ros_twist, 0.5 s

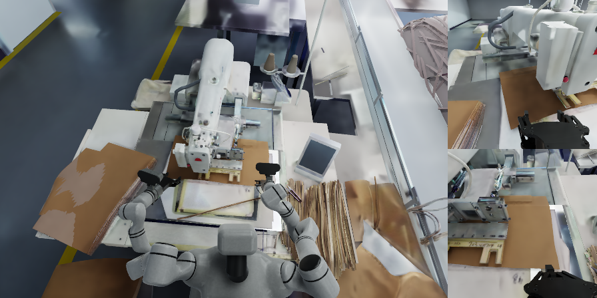R 445 -114 88, 57 3 -82, 4 -100 0, 0. L 426 319 102, 77 -22 -59, -27 -96 1, 62. Camera -147 42 1201, 57 3 -82, 8 -100 1

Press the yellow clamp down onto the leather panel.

right_twist: {linear: {x: -0.003, y: 0.137, z: -0.018}, angular: {x: -0.02, y: 0.10, z: -0.06}}
right_gripper: {position: 0.000}
left_twist: {linear: {x: 0.000, y: 0.000, z: 0.000}, angular: {x: 0.00, y: 0.00, z: 0.00}}
left_gripper: {position: 0.062}
